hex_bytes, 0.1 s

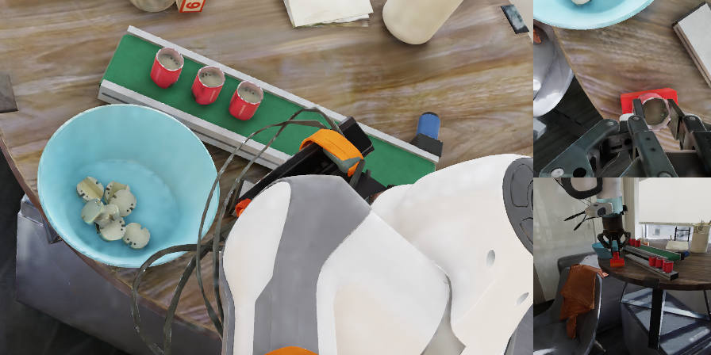R 225 651 235, -16 97 19, 76 0 65, 28. Camera 711, 28 85 45, 95 -31 0

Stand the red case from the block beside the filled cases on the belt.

8118037CA800800800FFB
